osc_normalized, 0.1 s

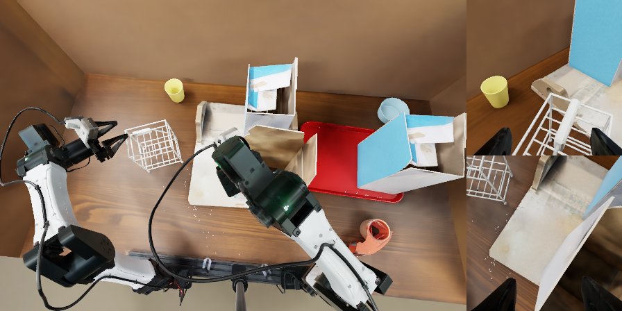R 302 11 365, 49 26 -83, 46 -89 0, 46. L 430 354 292, 65 -72 -26, -74 -67 0, 54. Camera 140 9 924, 32 0 -95, 0 -100 0

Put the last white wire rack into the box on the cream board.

[0.017, 0.011, -0.027, -0.004, -0.026, -0.169, 0.03, 0.000, 0.000, 0.000, 0.000, 0.000, 0.000, -0.16]
